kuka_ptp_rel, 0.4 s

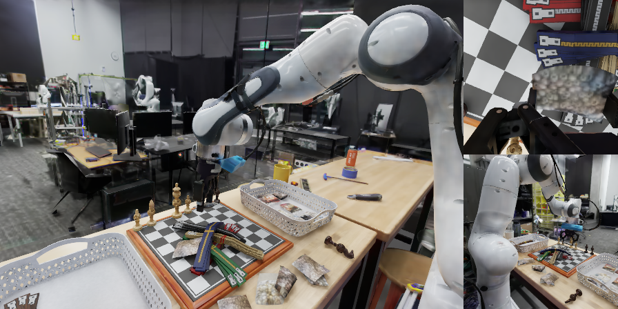R joints -1 16 8 -111 6 126 -25, 596 91 93, -5 10 -99, -48 87 11, 64. Camera 58 498 443, 70 -67 -24, -68 -73 6

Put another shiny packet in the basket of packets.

PTP_REL {A1 -4.36, A2 -1.13, A3 -5.72, A4 -0.38, A5 -1.12, A6 0.60, A7 5.42}
GRIP(23.8)
